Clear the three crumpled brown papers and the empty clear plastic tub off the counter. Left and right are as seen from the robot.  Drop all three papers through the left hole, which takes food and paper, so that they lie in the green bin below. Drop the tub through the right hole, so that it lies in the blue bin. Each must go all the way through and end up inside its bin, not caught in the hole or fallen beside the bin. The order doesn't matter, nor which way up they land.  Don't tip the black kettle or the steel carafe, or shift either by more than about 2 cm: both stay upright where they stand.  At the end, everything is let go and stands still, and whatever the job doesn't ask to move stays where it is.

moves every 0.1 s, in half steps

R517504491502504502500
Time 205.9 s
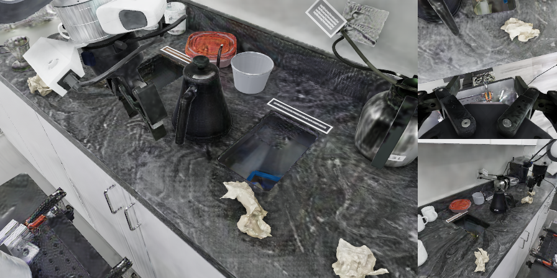C545 R478589342521598493560481422088e375491275

R534506485503508504500
R568512470505514505500
R599516457507518505500
R635520444507520507500
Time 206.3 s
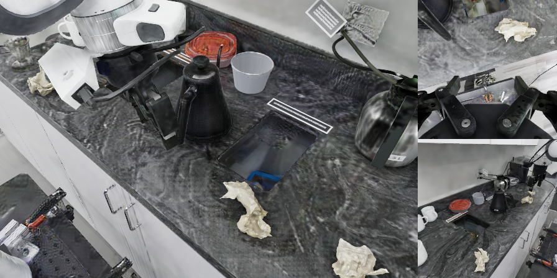C545 R486591338518598495555486417088e379489278

R660524434505524509500
R675528428504528512500
R686530428504532514500
R688536432504532514500
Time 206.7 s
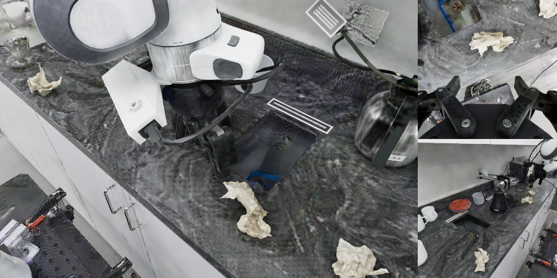C545 R504593328514599497544491410088e393484286

R691540436506532515500
R691546438504528514500
R691552438504526512500
R687560436502522512500
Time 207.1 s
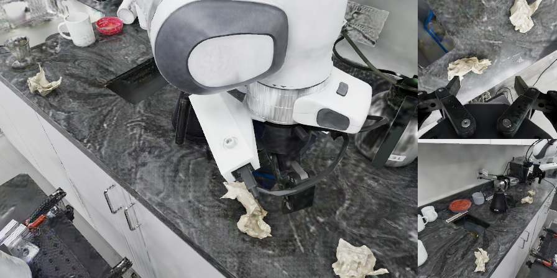C545 R532599316507600499527497404088e420485298

R685566437501520510500
R671572441499518510500
R658576445500516512500
R631578457499512510500
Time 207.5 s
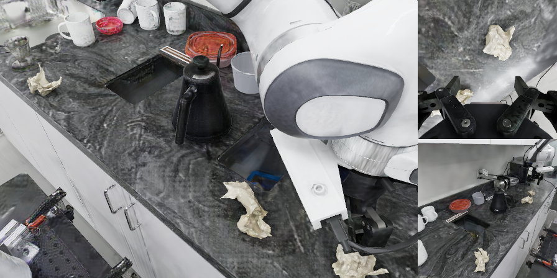C545 R553608308504600500517499401088e441493305

R608578466501510510500
R576570479501506508500
R553560490503504506500
R532536499
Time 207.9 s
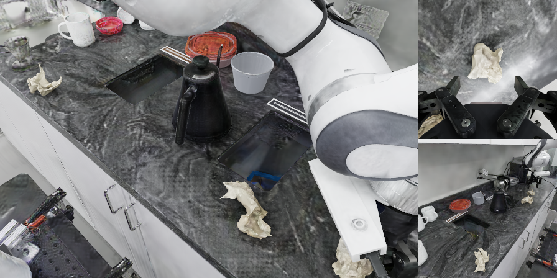C545 R565620303501600498512498401088e456503309

R519516505
R513500506
R509494505
R507494503
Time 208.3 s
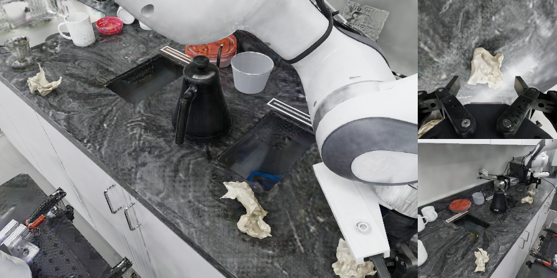C545 R567622303501600498511498401088e458505309

R505496503
hold
hold
hold
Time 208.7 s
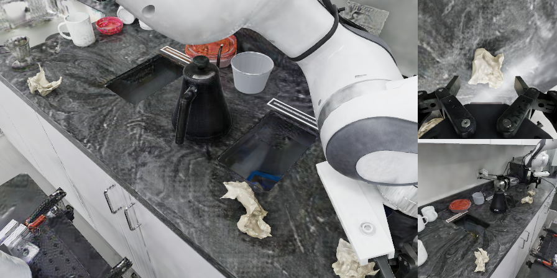C545 R567621303500600500512500401088e458505308

hold
hold
hold
hold
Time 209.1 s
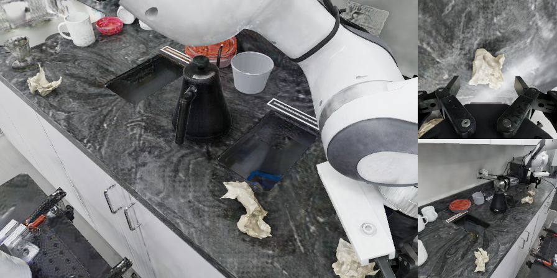C545 R567622303500600500512500401088e459506309

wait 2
R498520500
R498542500
R498556500498498500500
R502564498
R504558497
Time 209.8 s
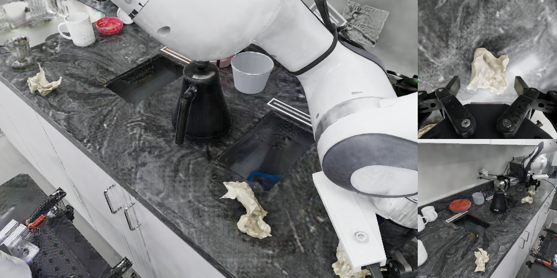C545 R566629304498600500512500401088e461508309

R506548497
R506528497
R508512499
R508502499
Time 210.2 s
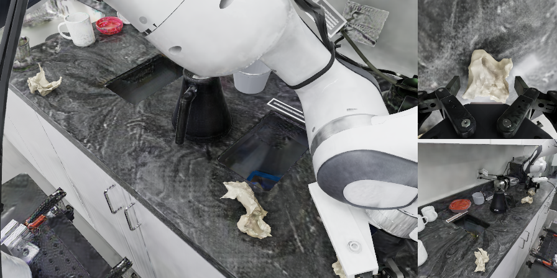C545 R566634303498600499513500401088e463510310

R508498499
R506498499
R506500499
hold
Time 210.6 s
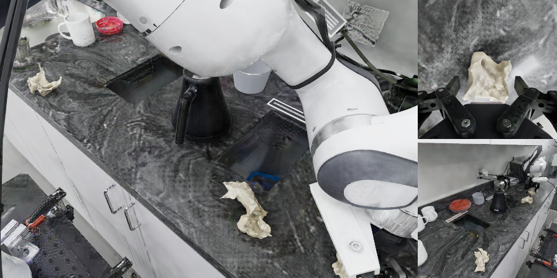C545 R567634303499600499513500401088e463510310

hold
hold
R496502501
R494502501
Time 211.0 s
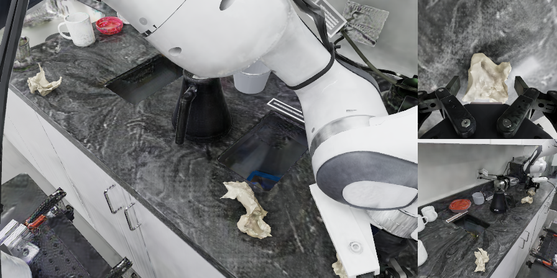C545 R567634303500600499513499401088e463510310

R496500501
hold
hold
R498496500
R498496500
R498496500
R498496500
R498496500
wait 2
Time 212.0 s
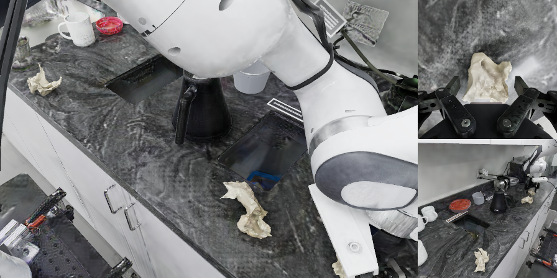C545 R567634303500600499513499401088e463510310

hold
R498500500500500500460
R498500500500500500460
R500500500500500500460
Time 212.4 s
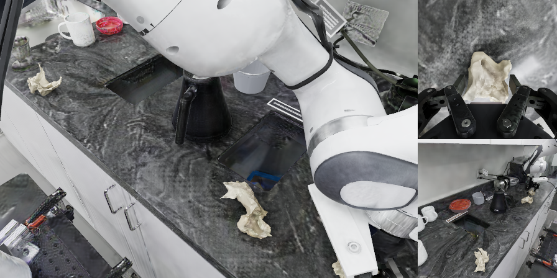C545 R567634303500600500513500401069e463510310

R500500500500500500460
R500500500500500500460
R500504500500500500460
R500504500500500500460
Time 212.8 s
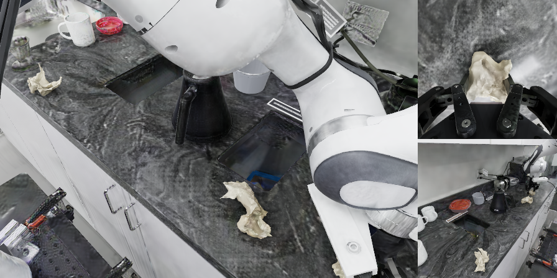C545 R567633303500600500513500401060e463510309

R502502500500500500460
hold
R498482502
R494460503
R473430512
R451406521
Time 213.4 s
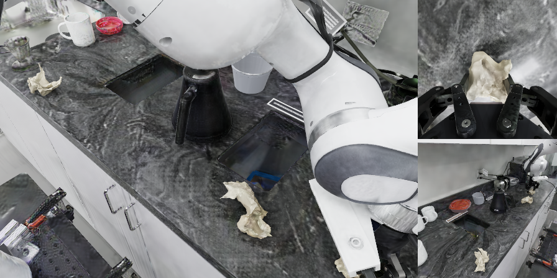C545 R567629304501600501513501401060e460507309

R404396536
R369394545498502502490
R338408554
R319422559
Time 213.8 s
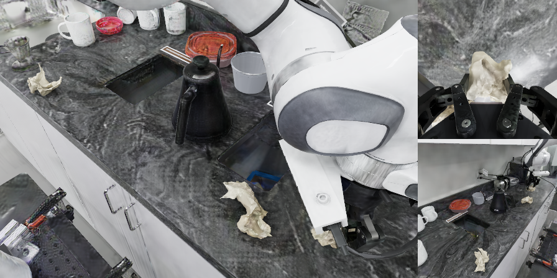C545 R553616313501600502514502401060e446496307

R311438560498502502490
R313450560
R317460561499502496490
R321466562501504494490
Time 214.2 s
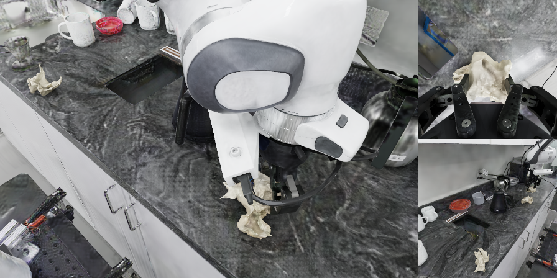C545 R527610324499600502515502401060e425486301

R326472566501504494490
R328474568501504494490
R335478573499504494490
R339480574499504492490
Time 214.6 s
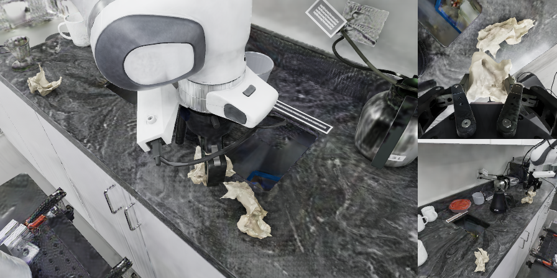C545 R501608337499600503515503401060e407483294

R346484581499504492490
R353486588501504492490
R367492600501504492490
R379496615503504492490
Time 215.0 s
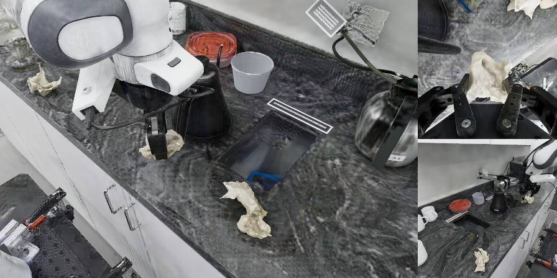C545 R478607351501600503516503401060e394484288

R400502632505504493490
R416506646505506495490
R439512661504506497490
R456516672502506500490
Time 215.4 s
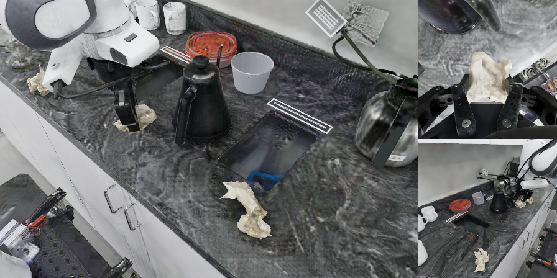C545 R465608369505600505517505402060e392484289

R476520685502506500490
R490524695502506502490
R501530702
R509534703500504502490
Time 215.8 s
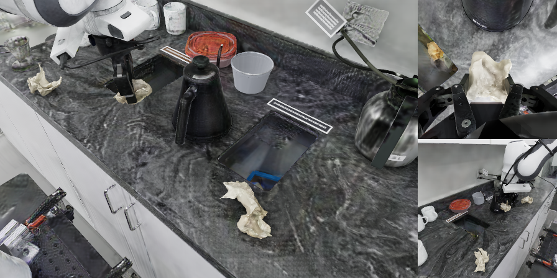C545 R459610396507599508517507402060e404484304

R516538706
R520544705500504500490
R524550705
R525558702500506500490
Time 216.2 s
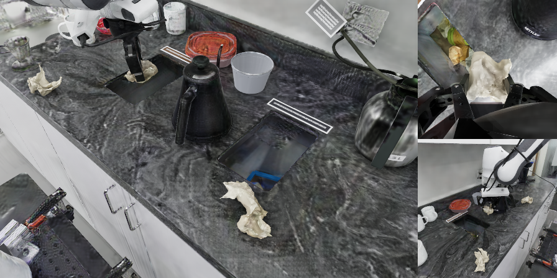C545 R459614423507599510518509402060e418489322

R528566690500506500490
R532574677
R536580648498506498490
R539584628495506497490
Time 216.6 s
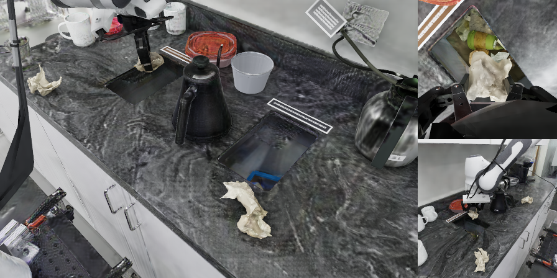C545 R460622444506599513518511402060e427499338

R538584597495506495490
R535580576495506495490
R532568552495506495490
R530556538495504495490
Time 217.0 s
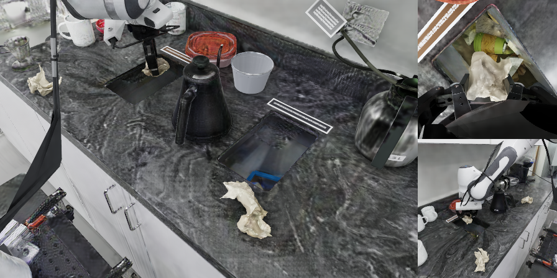C545 R462633455506599512517511402060e432509349

R526536527495504495490
R525520519497504494490
R522510515497504494490
R520506511497504494490
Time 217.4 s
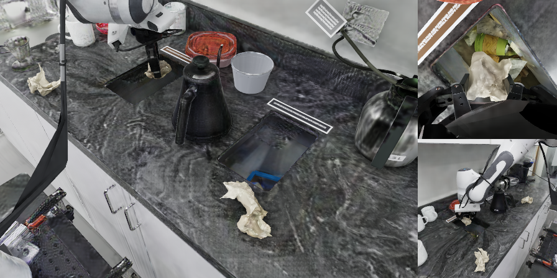C545 R463637458506599512517511402060e434513351

R520506509497504494490
R519508507497504494490
R515508504495504495490
R508508503495504497490
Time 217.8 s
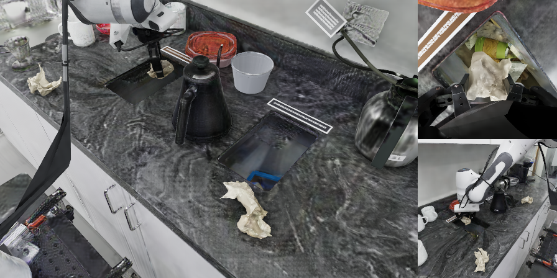C545 R465637458508599511517510402060e434514352

R504504501
hold
hold
hold
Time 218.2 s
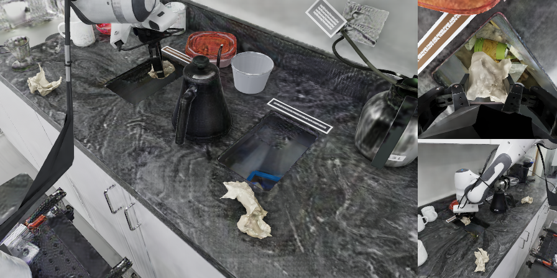C545 R465638459509599510516509402060e433515353

hold
hold
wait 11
R497498496500500500529
R497498496500500500529
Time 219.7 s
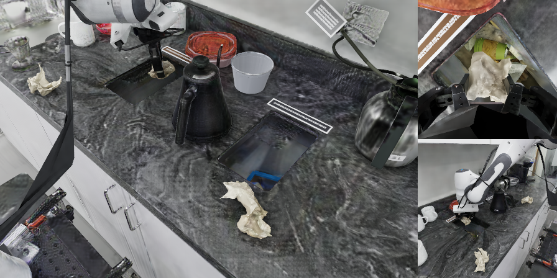C545 R465638459509599510516509402064e433515353

R498498498500500500529
R498498498500500500520
R500498498500500500510
hold
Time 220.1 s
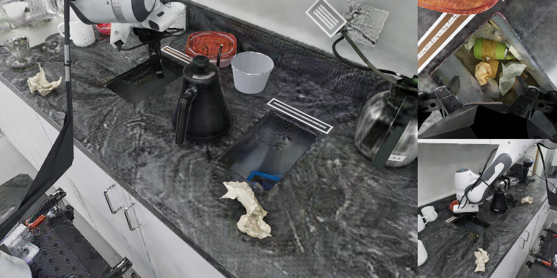C545 R465638459509599510516508402088e433514353

hold
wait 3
R493478497
R487458494500502500500
R463432481500506502500
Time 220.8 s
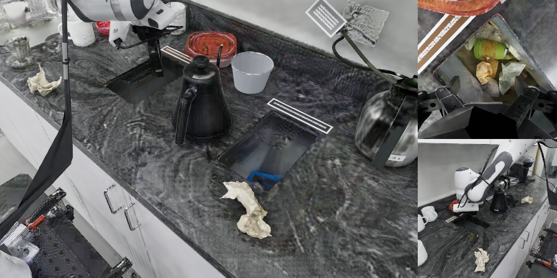C545 R465636458509599510516509402088e433513352

R439414468500510502500
R402408452501514504500
R374408440501516504500
R352416431501518506500
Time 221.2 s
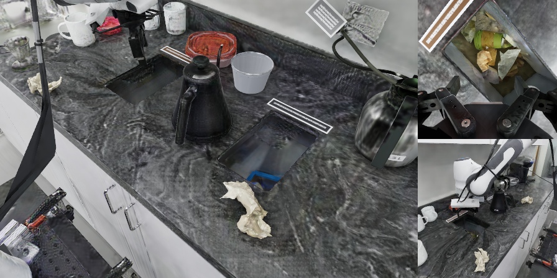C545 R452622454510599510509509401088e426503344

R344424426499518506500
R345428424499520506500
R348430425497520507500
R350430431497522508500
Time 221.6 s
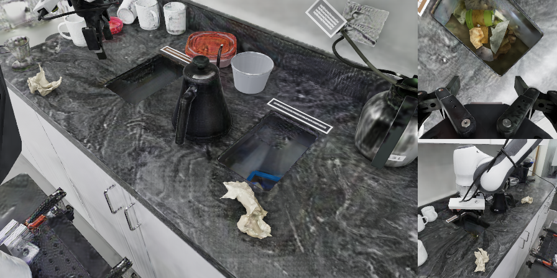C545 R429612444508599508500508400088e415493334

R349432435497522508500
R348444439496524511500
R344458440494526511500
R353486447494526511500
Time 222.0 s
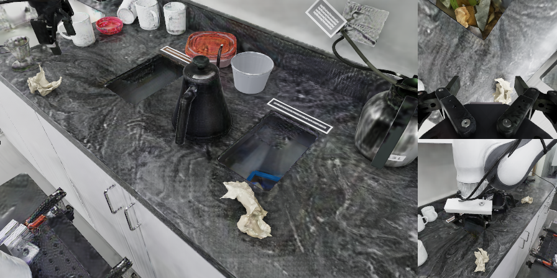C545 R406604435506600504489505401088e407488325

R362510451494524511500
R388536464496522511500
R409550473496520511500
R440552489497516510500
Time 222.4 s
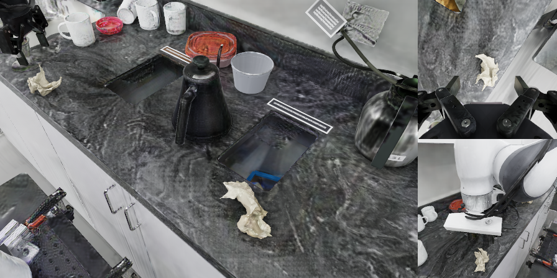C545 R390609427504600500479501402088e403488323

R456554504501512510500
R470538515503508510500
R477524520503506508500
R481512523503504508500
